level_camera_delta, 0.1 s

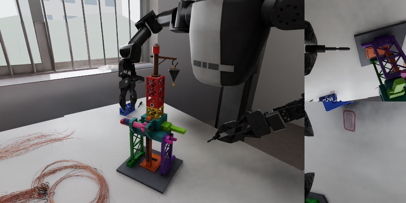R -128 400 887, 9 79 -61, 75 -46 -48, 60. L 252 367 566, -75 58 32, -37 -76 53, 12. Camera 479, 0 38 93, 100 -1 0

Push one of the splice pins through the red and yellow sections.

R486496552523495517501 L444468526516494515488
